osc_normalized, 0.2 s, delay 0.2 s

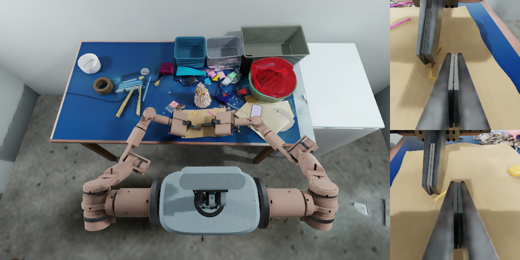R 476 -1 21, 9 91 -40, 100 -10 1, 0. L 453 30 19, -8 -91 -41, -100 9 1, 0. Camera -28 33 1186, 37 2 -93, 0 -100 -2

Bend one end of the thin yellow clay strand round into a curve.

[-0.001, -0.006, 0.039, 0.000, 0.000, 0.000, 1.00, 0.000, 0.006, 0.042, 0.000, 0.000, 0.000, 1.00]
